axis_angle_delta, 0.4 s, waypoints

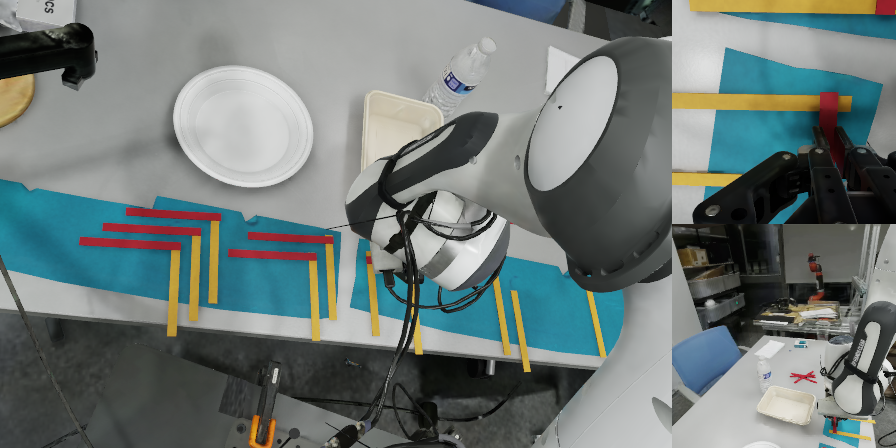R 462 -19 27, -1 0 -100, 93 36 -1, 11. Camera 53 246 865, 45 -17 -88, 27 -91 31

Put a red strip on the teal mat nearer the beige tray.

position: 1.3 0.0 -0.8; rotation: 0.11 -0.39 -0.92 1.2; gripper: 0.0
